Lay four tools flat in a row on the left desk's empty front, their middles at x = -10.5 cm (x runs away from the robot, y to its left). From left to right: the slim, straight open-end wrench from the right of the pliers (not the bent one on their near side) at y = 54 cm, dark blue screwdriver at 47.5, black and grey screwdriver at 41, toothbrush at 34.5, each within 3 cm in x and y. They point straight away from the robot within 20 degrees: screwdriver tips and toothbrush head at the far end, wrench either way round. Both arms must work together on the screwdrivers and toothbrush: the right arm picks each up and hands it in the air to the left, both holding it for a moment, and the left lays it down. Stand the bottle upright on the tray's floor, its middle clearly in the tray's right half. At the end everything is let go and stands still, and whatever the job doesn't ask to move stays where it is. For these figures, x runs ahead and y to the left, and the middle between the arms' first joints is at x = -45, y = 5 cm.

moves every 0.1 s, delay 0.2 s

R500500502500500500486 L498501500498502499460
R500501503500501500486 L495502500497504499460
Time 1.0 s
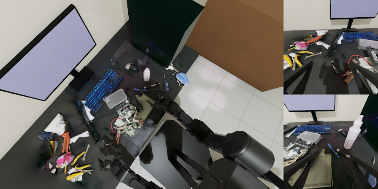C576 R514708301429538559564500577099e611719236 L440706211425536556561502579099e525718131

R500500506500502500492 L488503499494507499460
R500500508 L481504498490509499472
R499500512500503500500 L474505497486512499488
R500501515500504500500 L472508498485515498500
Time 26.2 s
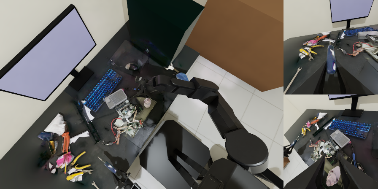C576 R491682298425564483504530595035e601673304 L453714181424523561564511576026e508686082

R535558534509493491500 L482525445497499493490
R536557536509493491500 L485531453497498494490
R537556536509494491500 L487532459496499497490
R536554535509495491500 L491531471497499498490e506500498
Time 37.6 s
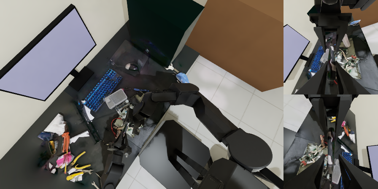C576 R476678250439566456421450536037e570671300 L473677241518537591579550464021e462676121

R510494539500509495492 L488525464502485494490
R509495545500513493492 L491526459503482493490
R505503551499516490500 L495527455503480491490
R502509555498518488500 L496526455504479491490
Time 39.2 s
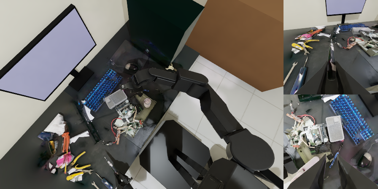C576 R480697307461591486467500594029e576657308 L457718178433532566571504570021e520687078

R507548517495518486500 L493534474499495498490
R509551516495517486500e483504493 L495532480
R510543517497515487500e484500494 L497527488
R510533518498513489500 L498522493
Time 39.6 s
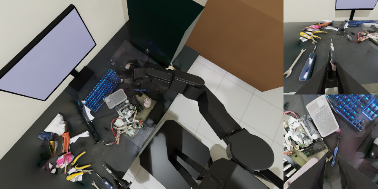C576 R482712315473596488493510599029e572660306 L454729167428534561565501576021e525685076

R505519514499510493500 L500515499
R503513511499507496500 L500510502
R503506508500504498500 L498504504
R503502507 L497501504
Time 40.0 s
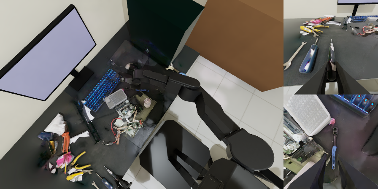C576 R485724319483598488509514599029e567661303 L454737163428536559564501577021e526686076

R502500504 L497501504
R502500504 L497501504
R502499504e499494502 L497501504
R501499504e498493502 L497501504
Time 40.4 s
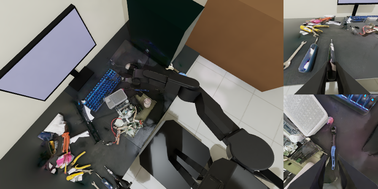C576 R485725319484598488511514598029e566661303 L454737163428535559564501577021e526686076

R502497506 L498500503
R500495505
R501498504
R502500503
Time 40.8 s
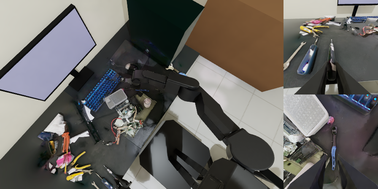C576 R485726319485598488511513599029e565660303 L454737164427535559564501577021e526687077

R502500503
R502500503
R502500503
R501500502
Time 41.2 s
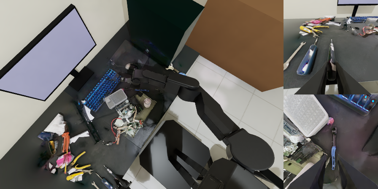C576 R484725319484598488511514598029e565660303 L454737164427535560564501577021e526687077

hold
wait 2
R501505500 L501500500500500500514
R501508499 L500500500500500500513
R502518498 L500500500500500500512
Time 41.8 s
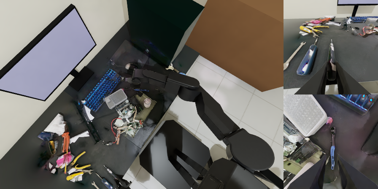C576 R485725320484598489512513598029e565659303 L454737164427535560564501577021e526687077

R502527496
R504534494 L500497500
R503538489498499497500 L500496500
R500531486498498498500 L501492499
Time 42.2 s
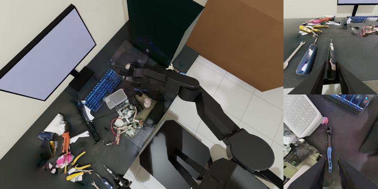C576 R486729323482598490513513598029e565660303 L454738164428535560564501577032e526687077

R500523490 L501489498
R501514492 L502483499
R500510492 L505482497500501502500
R499508490 L508479498500501503500
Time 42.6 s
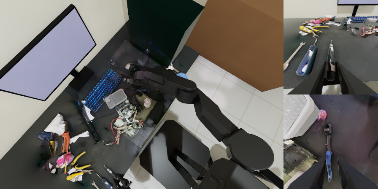C576 R486737322483598489513514598029e562662301 L454736165428535559563500577032e526687077

R498508490 L508477499499501504500
R498508489 L510472504498502506500
R498508489 L512470506498502508500
R498506490499499499471 L514470511499502509500
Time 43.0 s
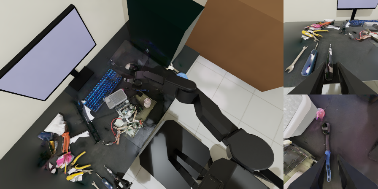C576 R486738322483598489513514598029e562662301 L456729165426533559563502577032e528685075

R500505493500499499471 L516472514499501509500
R501503497500500499484 L519476521500501510506
R503504498500500499488 L519477526500502511506
R503499499500500499488 L517479529500502511500
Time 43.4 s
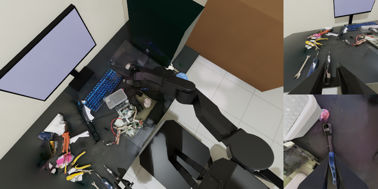C576 R485738320483598488512514598013e561663300 L459719169423524559563514576033e530686076

R503494500500500499488 L513475532501502514500
R502481502 L513479534501502513500
R500468505499500502490 L513483534501502512500
R495450507499503506490 L512484534501501513500e510525529
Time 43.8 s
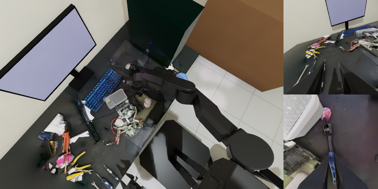C576 R486738319486598488512514598013e562663300 L465712180421512560561528574037e533693082

R489436509499506509490 L512486534500501513500e511525531
R478424501497506514490 L512491534500500511500
R472420495496507517490 L511491533499501512500
R472422488496508518490 L510490533499501512500
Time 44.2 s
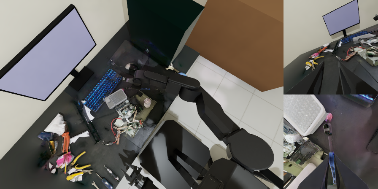C576 R485725318482597486518518597013e568661304 L470704193421496562556539573037e537703094

R474425484495510519490e513484510 L511490533498501511500
R477433473495509520490e514491508 L512490534499501510500
R482440468497509518490 L512490534500501509500
R486455449494508518490 L511490533499500507500
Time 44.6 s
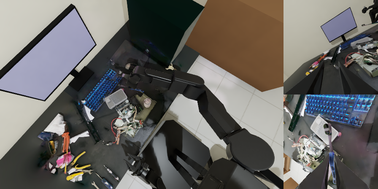C576 R475701312459590482528531591012e572659306 L475700207424484563549550571037e538710105

R490468436494508518490 L511489533499500506500
R493477426493507518490 L511489531500501505500
R490476420494505519490 L510491529500501503500
R488473419494505519490 L509492524
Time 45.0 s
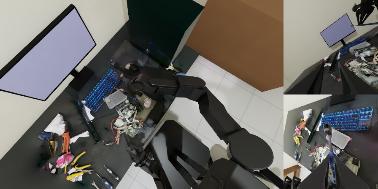C576 R470689297438577487538543582012e575665304 L480695220426477563544555571037e540715117

R490473422493506519490 L508492521
R493475433494505517490e478539462 L506493517
R495478443495504514490e479534462 L505494514
R496482462496504510490 L504495510
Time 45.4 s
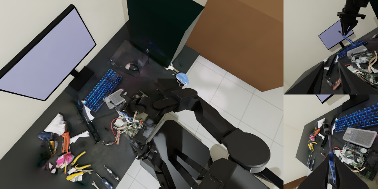C576 R466683269421561492536557573012e570680294 L483692229427476564544556571037e541718126

R498485474497502508490 L503496507
R499489490499501505490 L501497503e493501502
R500493496 L500499501e493500500
R500493501
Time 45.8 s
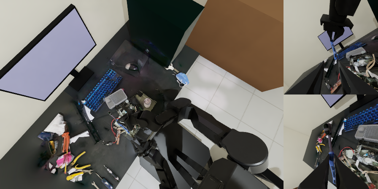C576 R465680255414551493533565569012e564689283 L485691232427476564544555571037e541719130

R499492501
R499492501
R499492501
R500493501
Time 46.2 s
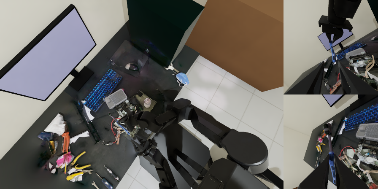C576 R465680254414551493533565568012e564690282 L485691233427476564544555571037e540719131

R500494501
R499495501
R499497501
R499498501
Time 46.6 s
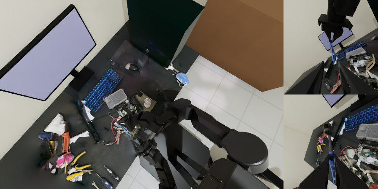C576 R465679254414550493532565568012e564690282 L485691233427476564544556571037e540719130

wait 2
L498499503
L496499506
L490496512500500501500
L485495516
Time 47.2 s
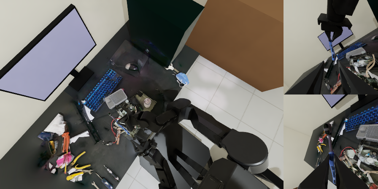C576 R465678254413549493532565569012e564690282 L485691233427476564543556571037e539719131

L482494518
L483494519501499500500e479502521
L488497515e481501515
L493498512
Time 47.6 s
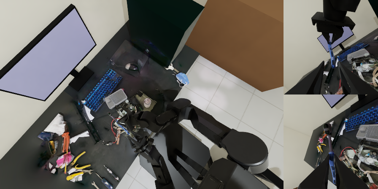C576 R465678254413549493532565569012e564690282 L479689239427475564542558570037e534720136

L498502505
L500503502
hold
hold
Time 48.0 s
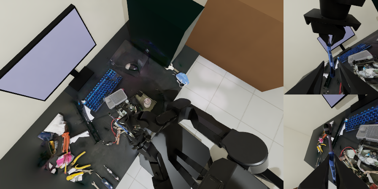C576 R465678254413549493532565569012e564690282 L476688242427474564541557571037e529720140

hold
hold
L500499501500500500463
L500499500500500500463
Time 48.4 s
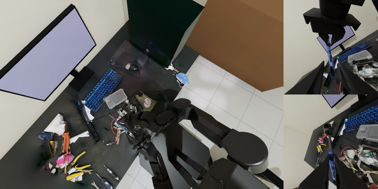C576 R465678254413549493532565569012e564690282 L477688242427475564542557571037e529720140

L500499500500500500476
L500499500500500500489
L500499500500500500489
L501499500500500500489
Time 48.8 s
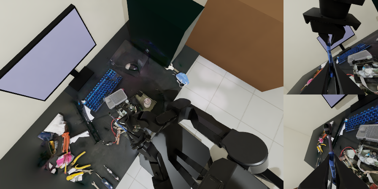C576 R465678254413549493532565568012e564690282 L476688242427475564542557571012e529720140

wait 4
R500500500500500500521
R500500500500500500521
R500500500500500500518
hold
hold
hold
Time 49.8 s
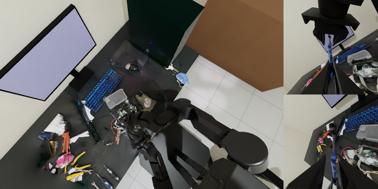C576 R465678254413549493532565569031e564690282 L477689243427476564542557570011e529720140

hold
R505497501 L498505496
R510495501 L497509492500500499490
R519490507 L494518481500499494490
R526487514 L493526470500498490490
R534486529 L493532456500498485490
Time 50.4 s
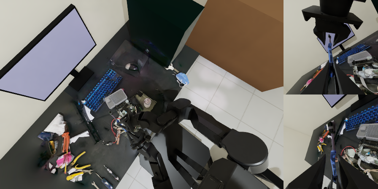C576 R466677253414550492532566568031e565689283 L476689241427475564543555571011e529720138

R538486533 L493530448501498482490
R535489533 L493526441502498480490
R530493531 L495524439502498478490
R522500523 L495522438502497478490
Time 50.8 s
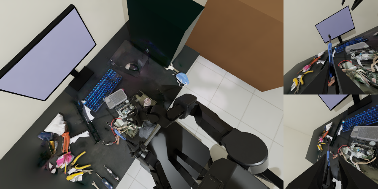C576 R478671262413549492531566569031e574687290 L473702226422493562555542573011e533717125

R517503518 L494521438503497478490
R511504508 L495521440502498480490
R507505504 L495522440501498482490
R505506502 L495524445500498485490
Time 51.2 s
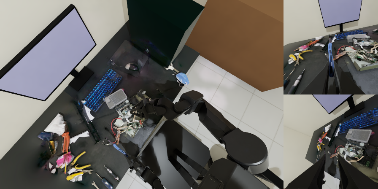C576 R484669270413548493531566569031e582686293 L471714204423517561563516576011e537710105

R505506502 L494525449499498489490
R505506502 L495527458499499493490
R505506502 L496531464498499496490
R504504502 L498535473497499496490
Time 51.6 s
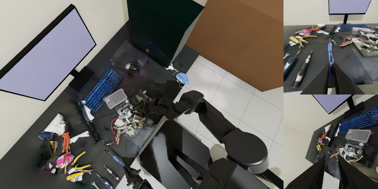C576 R485669270413548493531566569031e583686294 L469722185427531561564500577011e538699088

R502501501 L499533478497499498490
L499526486
L500523489497499499490
L501517493
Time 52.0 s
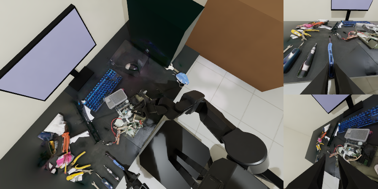C576 R486670270413549493532566568031e584686294 L468732178427532561564499577011e538695084

L501512496
L501507498
L501504498
L501504498
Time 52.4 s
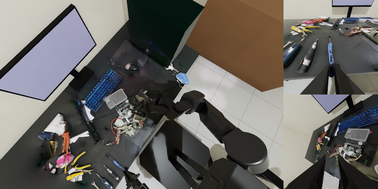C576 R486670270413549493532566568031e584686294 L467737175427533560563500577011e538695084

L501504498
L501504499
L501503499
L501503499
L501503499
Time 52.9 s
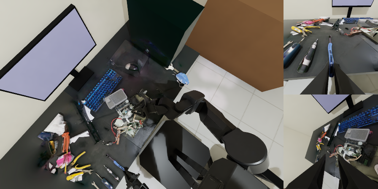C576 R486670270413549493532566568031e584686294 L467737175427533560564500577011e538695084

L501502499
L500502499
L501502499
L501502499
L501502499
L501502499
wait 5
L500501499500500499517
L500501500500500499517
L500500500500500500515
L500496503
L501496503
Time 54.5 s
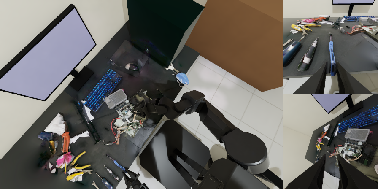C576 R486670270413549493532566568031e584686294 L467738175427535559563501578025e538695084

L501496503
L501496503
L502492502
L503487502
L505475500
L506463499
L506445497503501503500
